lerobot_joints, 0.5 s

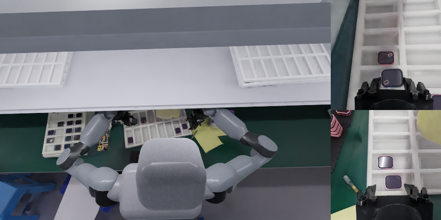R joints -14 31 -39 95 5 -18 -68, 413 -188 77, -6 35 -93, 98 19 1, 68. L joints 27 -39 17 -88 4 28 68, 455 219 72, 7 -39 -92, -99 -17 0, 50. Camera 6 -33 1343, 39 1 -92, -2 -100 -2
{"right_j1.pos": -13.6, "right_j2.pos": 31.2, "right_j3.pos": -38.5, "right_j4.pos": 94.6, "right_j5.pos": 5.0, "right_j6.pos": -18.4, "right_j7.pos": -67.9, "right_grip.pos": 76, "left_j1.pos": 26.9, "left_j2.pos": -39.4, "left_j3.pos": 17.1, "left_j4.pos": -87.6, "left_j5.pos": 3.7, "left_j6.pos": 28.0, "left_j7.pos": 67.8, "left_grip.pos": 56}

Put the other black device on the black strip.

{"right_j1.pos": -14.8, "right_j2.pos": 25.8, "right_j3.pos": -37.9, "right_j4.pos": 97.0, "right_j5.pos": 8.9, "right_j6.pos": -14.7, "right_j7.pos": -66.3, "right_grip.pos": 79, "left_j1.pos": 30.3, "left_j2.pos": -36.1, "left_j3.pos": 16.1, "left_j4.pos": -92.8, "left_j5.pos": 2.2, "left_j6.pos": 28.0, "left_j7.pos": 66.7, "left_grip.pos": 43}
